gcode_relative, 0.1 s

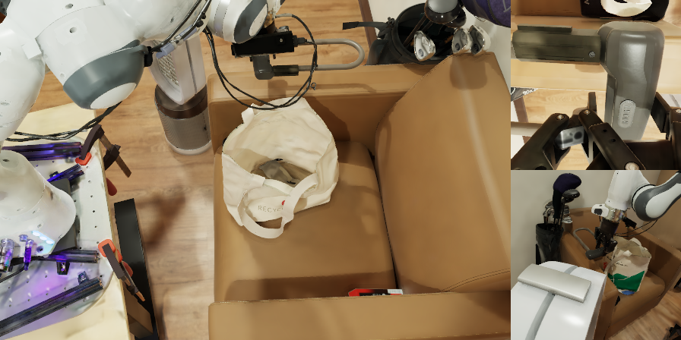R 596 263 142, 10 11 -99, -97 21 -8, 54. Camera 360 -536 1112, 12 45 -89, 96 -28 -1

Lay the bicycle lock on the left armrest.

G91 G1 X1.0 Y1.4 Z-14.4 A0.0 B0.0 C0.0 S14.0
